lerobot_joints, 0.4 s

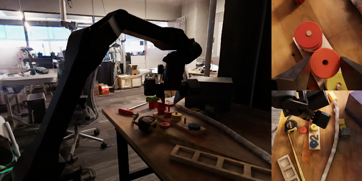R joints 6 118 108 -58 -24 -45, 466 123 71, 28 44 -85, 83 -56 -1, 33. Camera 26 -325 249, 54 82 -21, 83 -55 -2
{"j1.pos": 6.5, "j2.pos": 118.4, "j3.pos": 107.5, "j4.pos": -58.2, "j5.pos": -23.9, "j6.pos": -45.0, "grip.pos": 39}

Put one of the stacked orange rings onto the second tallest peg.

{"j1.pos": 6.4, "j2.pos": 118.4, "j3.pos": 105.6, "j4.pos": -56.3, "j5.pos": -24.1, "j6.pos": -45.5, "grip.pos": 33}
